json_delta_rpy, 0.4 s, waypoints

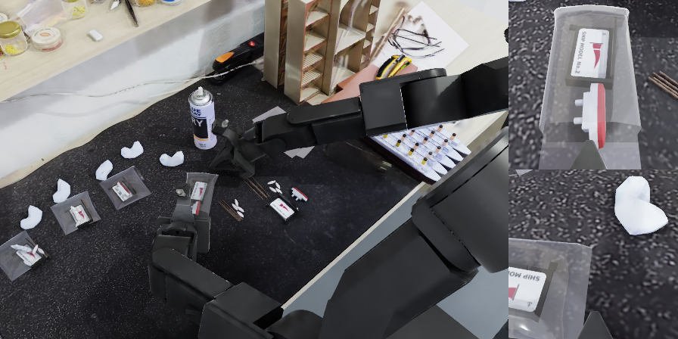R 573 143 20, 55 58 -60, 72 -69 0, 0. L 494 274 21, 55 -62 -56, -75 -66 -1, 0. Camera -66 626 920, 48 -45 -75, -69 -72 0

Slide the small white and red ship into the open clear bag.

{"left": {"position": {"x": -2.3, "y": 1.7, "z": -2.5}, "rotation": {"roll": 0.3, "pitch": 0.5, "yaw": 0.1}}}
